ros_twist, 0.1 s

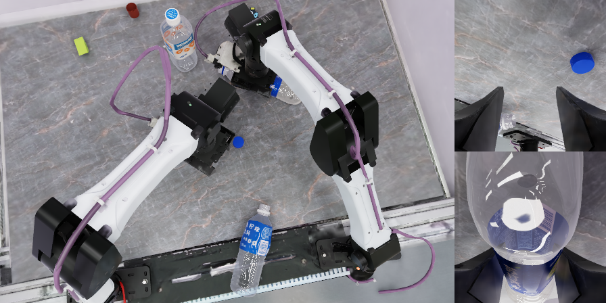R 448 -153 20, 7 -6 -100, 88 -47 9, 48. L 264 6 69, -1 2 -100, 76 -64 -2, 56. Camera 145 -5 753, 19 -2 -98, -14 -99 0

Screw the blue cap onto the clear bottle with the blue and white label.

right_twist: {linear: {x: -0.013, y: 0.005, z: 0.063}, angular: {x: 0.02, y: -0.03, z: 0.00}}
right_gripper: {position: 0.005}
left_twist: {linear: {x: 0.001, y: 0.021, z: 0.008}, angular: {x: -0.08, y: -0.02, z: 0.08}}
left_gripper: {position: 0.056}
